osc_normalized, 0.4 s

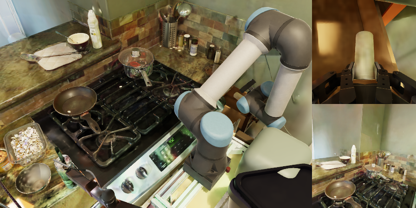R 566 102 107, 40 42 -81, 92 -21 34, 36. Camera -534 -210 1052, 52 50 -69, 69 -72 0

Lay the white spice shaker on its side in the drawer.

[0.020, 0.085, -0.057, 0.032, -0.012, 0.029, 0.46]
